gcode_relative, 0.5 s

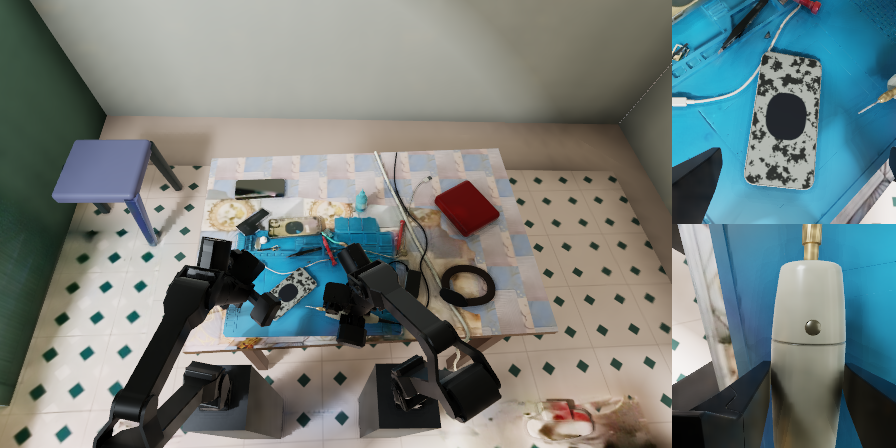R 178 -86 46, 3 25 -97, 98 -19 -2, 33. L 210 111 132, 34 -46 -82, -66 -74 15, 85. Camera -113 -45 979, 50 -1 -86, -1 -100 1

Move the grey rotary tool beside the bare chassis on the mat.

T1 G91 G1 X27.6 Y6.0 Z-0.3 A0.0 B-0.1 C0.0 S25.8
T2 G91 G1 X0.3 Y0.3 Z0.3 A0.1 B-0.1 C0.0 S86.0
